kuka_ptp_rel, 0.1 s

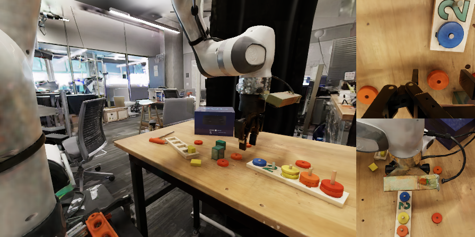R joints 3 14 -9 -125 6 139 -100, 558 -59 55, 1 2 -100, -100 2 -1, 54. Camera 64 -299 254, 62 75 -21, 77 -64 -2

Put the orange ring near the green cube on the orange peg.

PTP_REL {A1 0.22, A2 0.30, A3 0.44, A4 -0.03, A5 0.04, A6 0.31, A7 0.34}
GRIP(54.5)
